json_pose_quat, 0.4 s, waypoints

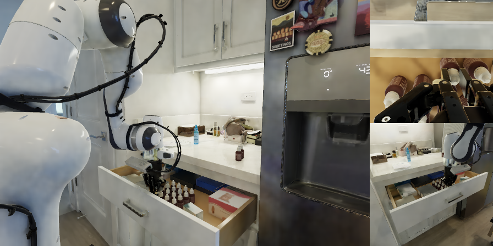R 514 44 -133, 0 0 -100, 38 93 0, 19. Camera -183 -369 278, 93 36 -12, 36 -93 0
{"arm": {"position": [0.514, 0.044, -0.133], "rotation": [0.001, -0.192, -0.981, -0.001], "gripper": 0.019}}

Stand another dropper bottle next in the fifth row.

{"arm": {"position": [0.512, 0.043, -0.132], "rotation": [0.001, -0.195, -0.981, 0.000], "gripper": 0.000}}
